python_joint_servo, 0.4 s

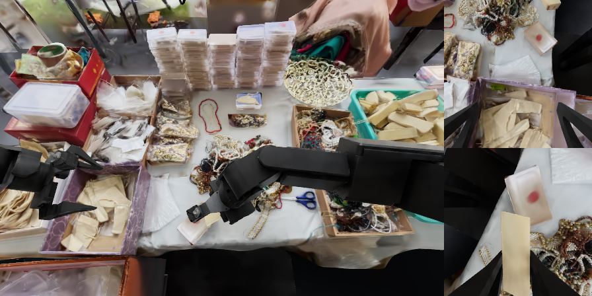R joints -41 19 85 -100 -38 38 70, 330 30 129, -12 24 -96, 87 49 2, 29. L joints 70 -82 -109 107 37 -39 -6, 360 321 221, 9 -56 -82, -99 -15 0, 93. Torso joints 20. Base. Camera 213 25 648, 50 1 -87, 0 -100 -1
right.servo_j([-0.713, 0.326, 1.491, -1.749, -0.671, 0.667, 1.215])
right.gripper.move(0.029)
left.servo_j([1.227, -1.438, -1.908, 1.860, 0.649, -0.685, -0.096])
left.gripper.move(0.093)
torso.move(0.020)
base.move(0.000, 0.000, 0.000)

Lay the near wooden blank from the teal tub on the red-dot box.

right.servo_j([-0.713, 0.132, 1.548, -1.549, -0.608, 0.689, 1.181])
right.gripper.move(0.000)
left.gripper.move(0.094)
